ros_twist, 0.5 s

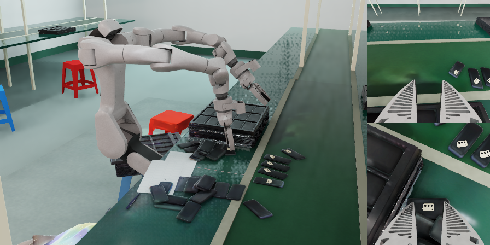R 555 94 32, 17 8 -98, 43 -90 0, 68. L 675 336 193, 71 -4 -70, -6 -100 0, 60. Camera 953 -1671 799, -32 88 -34, 94 34 0

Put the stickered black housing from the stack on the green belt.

right_twist: {linear: {x: -0.029, y: -0.009, z: 0.003}, angular: {x: 0.00, y: 0.00, z: 0.00}}
right_gripper: {position: 0.120}
left_twist: {linear: {x: 0.000, y: 0.000, z: 0.000}, angular: {x: 0.00, y: 0.00, z: 0.00}}
left_gripper: {position: 0.060}
